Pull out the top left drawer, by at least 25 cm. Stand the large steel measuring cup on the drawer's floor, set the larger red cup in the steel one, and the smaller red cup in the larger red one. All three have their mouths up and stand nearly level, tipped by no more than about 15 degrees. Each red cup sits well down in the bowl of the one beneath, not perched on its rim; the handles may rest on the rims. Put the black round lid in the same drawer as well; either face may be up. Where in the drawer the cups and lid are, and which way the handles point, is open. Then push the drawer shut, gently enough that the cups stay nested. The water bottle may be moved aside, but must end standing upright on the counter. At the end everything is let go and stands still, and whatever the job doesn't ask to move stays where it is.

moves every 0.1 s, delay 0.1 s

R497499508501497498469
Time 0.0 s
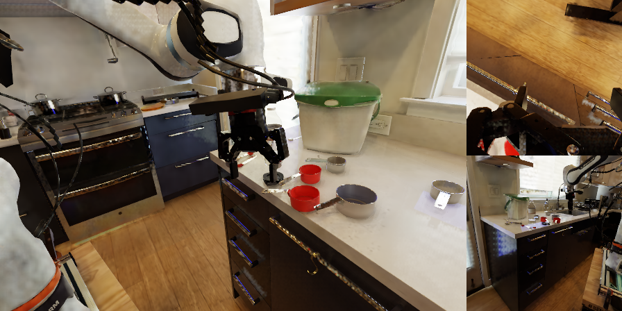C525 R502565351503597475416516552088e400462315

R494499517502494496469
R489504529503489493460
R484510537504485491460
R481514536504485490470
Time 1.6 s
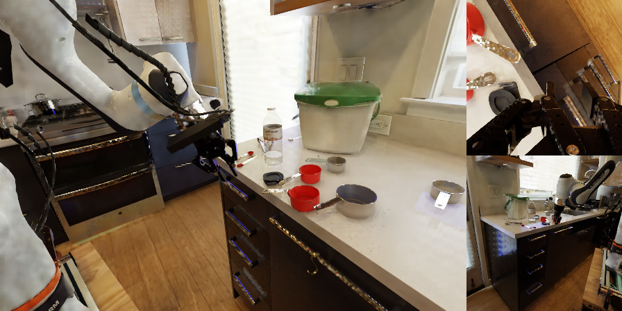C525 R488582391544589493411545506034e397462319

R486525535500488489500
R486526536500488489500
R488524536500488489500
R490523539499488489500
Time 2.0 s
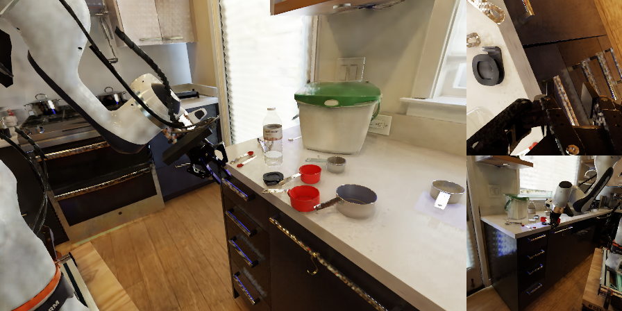C525 R483589401556583499417555493034e401462326

R491523542499488488500
R492522540498489488500
R492522541497490487500
R491521541497491487500
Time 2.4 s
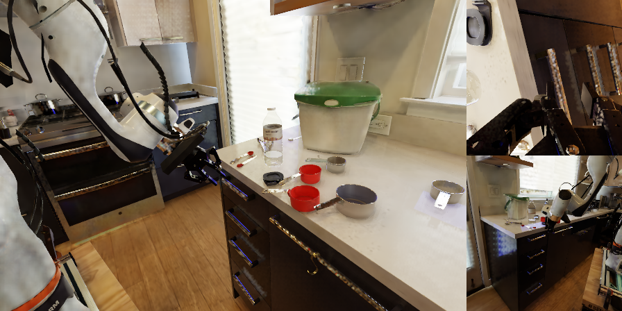C525 R479596412565576505426564481034e406464334

R492519539497491488500
R494515532498493491500
R496512527498495492500
R498509522498496492500
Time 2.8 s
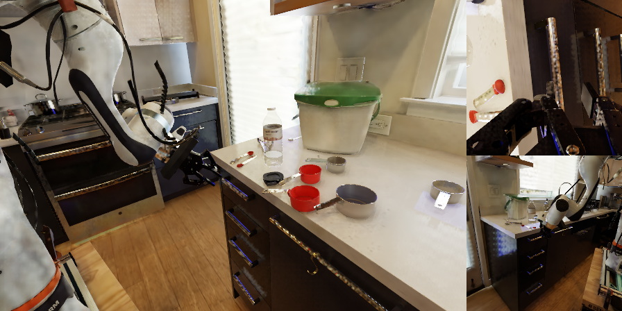C525 R475601422571570509435571473034e412467343

R498507519499496493500
R497506517499497494500
R498505514500497495500
R499504512500498495500
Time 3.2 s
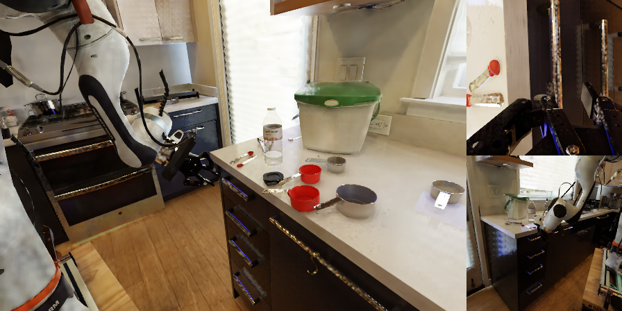C525 R474604426574566510440573468034e414469348

R499503512500498495500
R498503511500498495500
R498502511500498495500
R499501508500499496500
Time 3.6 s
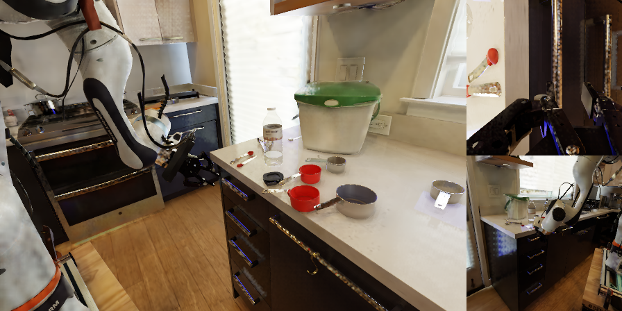C525 R473605429576564511443575466034e415471350

R500500505500499497500
R501499504
R501498502
R501498502
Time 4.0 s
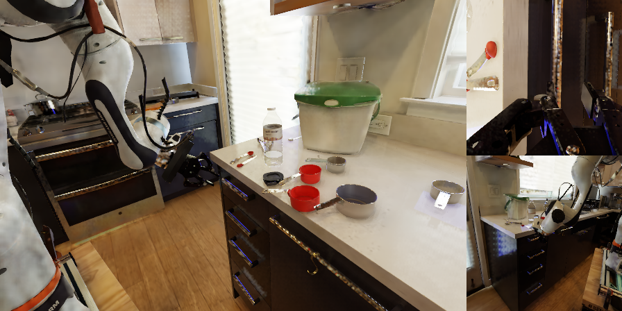C525 R473606430577563512444575465034e416472352

R501498502
hold
hold
hold
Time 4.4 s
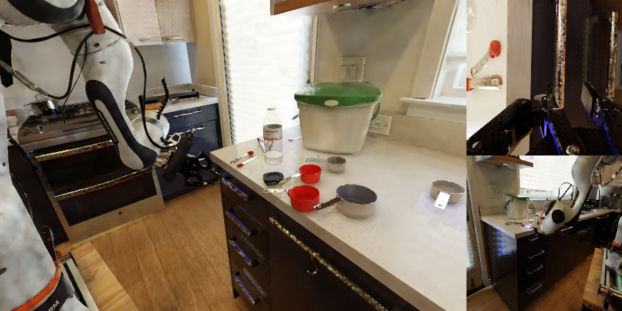C525 R473605431578561512445576465034e416472352

hold
hold
R509505496
R519510493
R527515493
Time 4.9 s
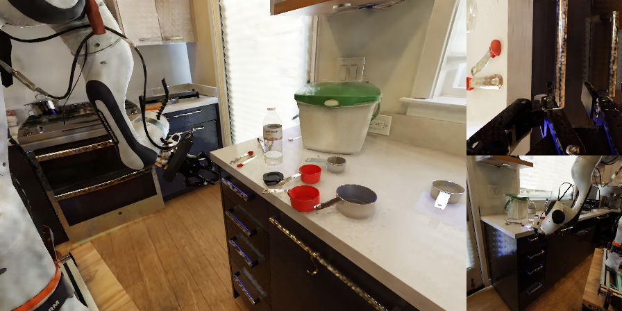C525 R474606431578561513446577465034e417472352

R530519494
R528519496
R523518499
R518516500
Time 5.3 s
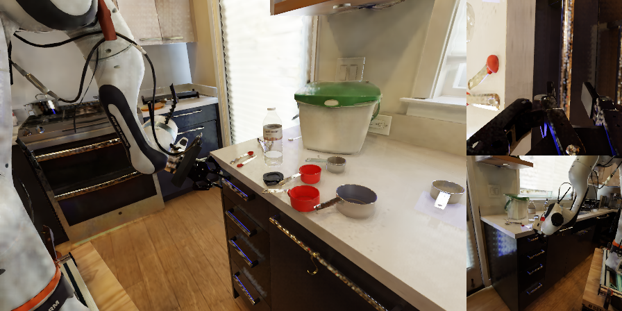C525 R481609429579559512447578465034e420474354

R512512500
R510510500
R509509500
R510509499
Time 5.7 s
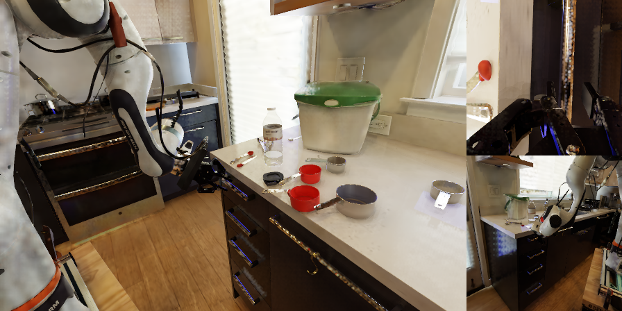C525 R485612430580559512447578465034e423477356

R510509499
R511510498501500503500
R509509498501500503500
R506507498500500503500
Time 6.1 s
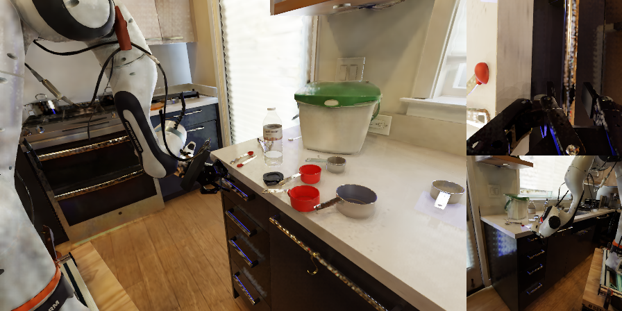C525 R487614430580559512448578466034e425478357

R504505498500500503500
R502504498500500503500
R502503497500500503500
R502503497500500503500
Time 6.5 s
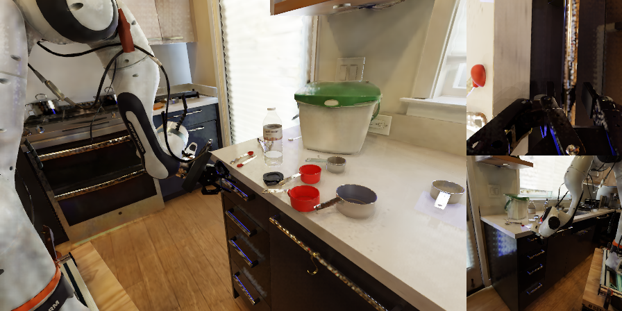C525 R488614431580559512447578466034e426478358

R502503497
R502502498
hold
hold
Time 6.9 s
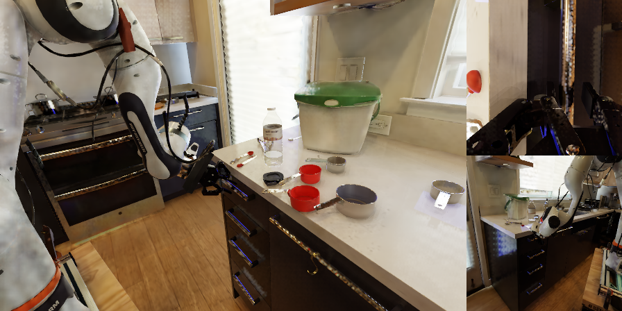C525 R488615430578561512445577467034e426479357

hold
hold
R499499500499499500466
R499499500499499500466
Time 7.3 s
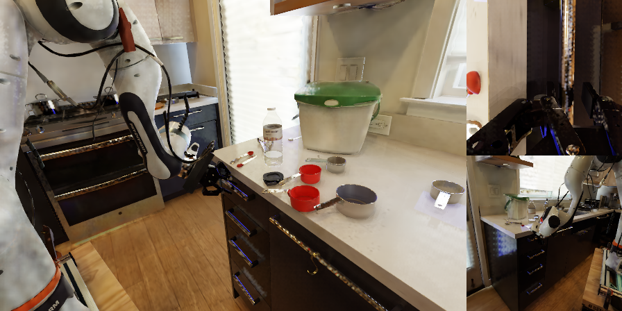C525 R488616430578561512445577467032e426478357

R500499500499500500470
R500499500499500500480
R498500499499500500484
R498500499499500500484
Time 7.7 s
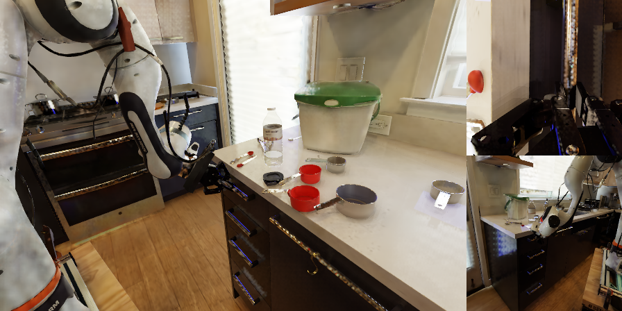C525 R489615430578561513445577466016e426478357

R499500499499500500484
R498500499
R498500499
R498500499
R499500499
R491500494
R484500490
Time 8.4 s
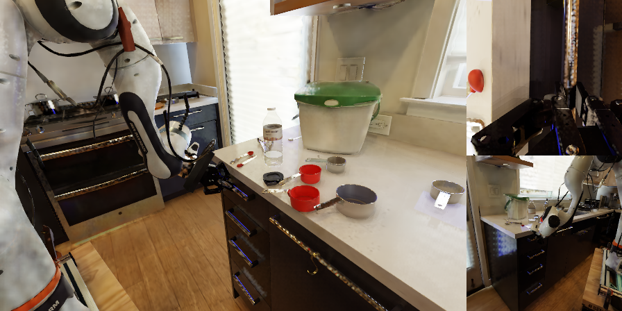C525 R489615430578561512446576466016e426478357

R471501482
R459500474
R459500474
R454500471
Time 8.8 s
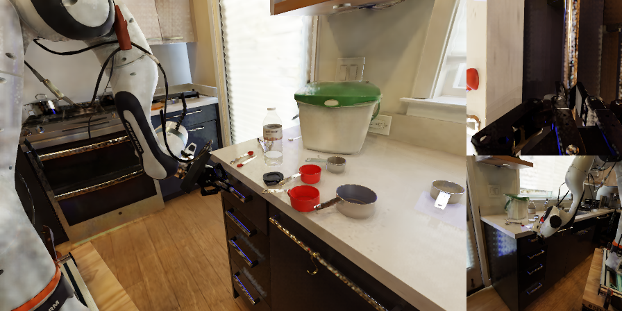C525 R485615428578562512445576465017e424477356

R451500469
R449500468
R447500466
R445500465
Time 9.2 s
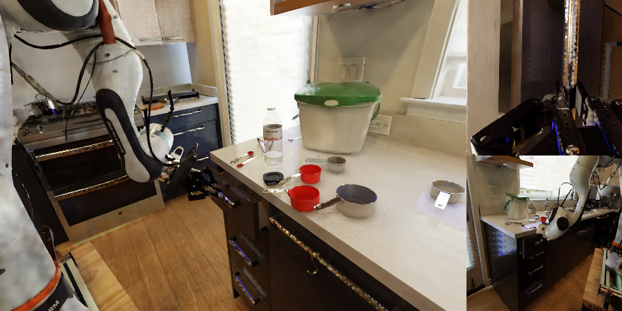C525 R474615421578562511445576464017e419474354

R446500466
R446500466
R447500466
R448500467503501500490
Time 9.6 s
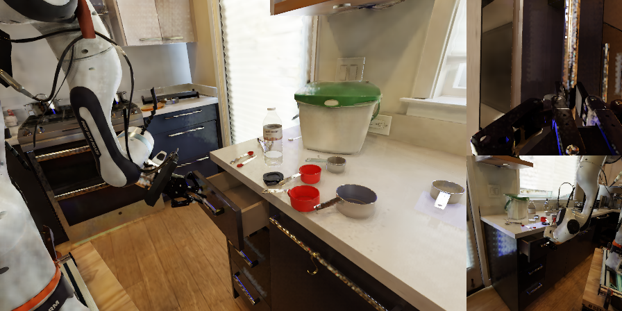C525 R461615413578562511445575464017e413470351

R448500467503500500490
R448500467503500500490
R449500468503500500490
R450500469503500500490
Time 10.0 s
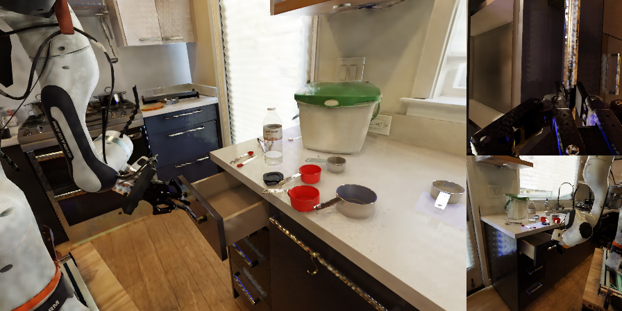C525 R448615405578562511445575464017e406468347

R454500471503500500490
R459500474503500499490
R466500478504500499490
R476499485504500499490
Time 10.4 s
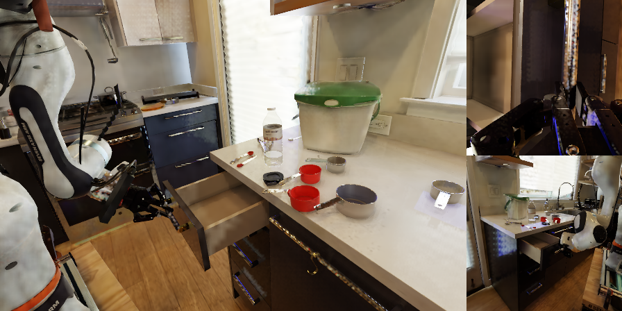C525 R437615398578562511445575463017e400466344

R481499488504500500490
R484499490504500500490
R484499490503501500490
R484499490503501500490
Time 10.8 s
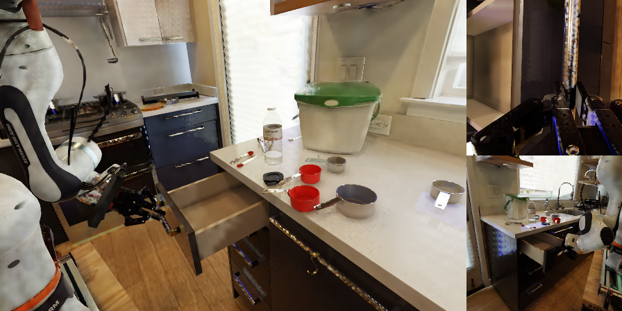C525 R432615395578562511445575463017e398466343

R484499490504501499490
R485499491504500499490
R486499491504500499490
R487499492504500499490
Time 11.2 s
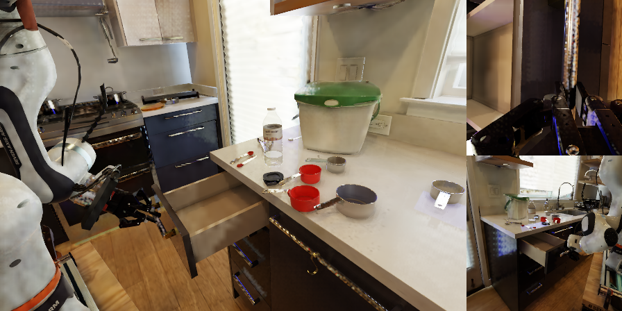C525 R429615393578562510445575463017e396465342

R490499493504500500490
R492499495504500500490
R494499496504500500490
R494499496504500500490
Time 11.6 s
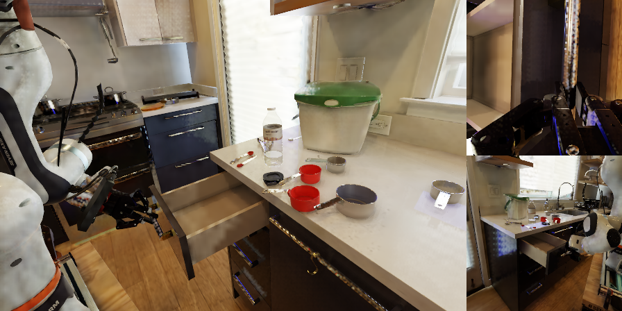C525 R427615392578562511445575463017e395465342

R494499496504500500490
R494499496504500500490
R495499497504500500490
R497499498503501500490
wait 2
